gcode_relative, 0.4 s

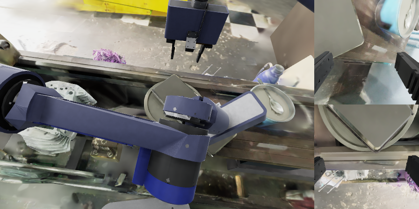R 702 -157 155, -11 1 -99, 21 98 -1, 77. L 454 -239 137, 17 -64 -75, 18 -73 66, 57. Base. Head -6 60. Camera 330 -9 491, 50 -10 -86, -9 -99 7

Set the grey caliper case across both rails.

T1 G91 G1 X11.6 Y17.4 Z-29.4 A-0.3 B-1.7 C0.3 S72.5
T2 G91 G1 X-42.0 Y-10.3 Z-22.8 A6.1 B-1.4 C9.8 S23.5
